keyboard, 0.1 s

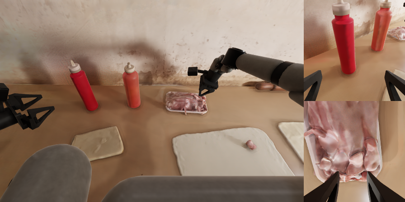R 240 496 543, -25 97 6, 24 0 97, 38. L -384 389 367, 60 21 77, 78 1 -62, 89. Base. Camera 573, 0 72 70, 100 0 0

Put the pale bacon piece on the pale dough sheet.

R> a1 f3 s1 L> x1
